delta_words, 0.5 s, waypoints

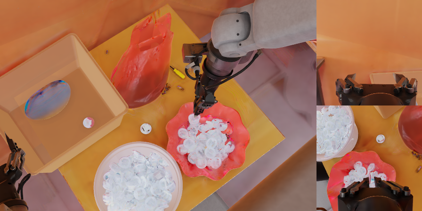R 101 1007 348, -19 94 -30, -8 29 96, 12. L -387 867 225, -48 25 84, 86 -2 50, 88. Camera 1138, 0 94 34, 100 0 0

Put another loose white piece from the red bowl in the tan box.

R left 142 up 57 away 5 tipaway 13 ccw 19 tipleft 3 close 12
